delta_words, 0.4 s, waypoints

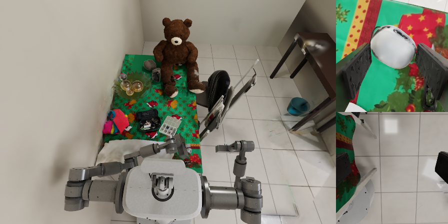R 450 1301 527, 5 96 27, 100 -3 -5, 94. L 175 1322 539, 46 88 10, 21 0 -98, 49. Camera 1395, 1 82 57, 100 -2 0

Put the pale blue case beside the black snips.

R right 0 L left 1 down 24 tipaway 0 close 2
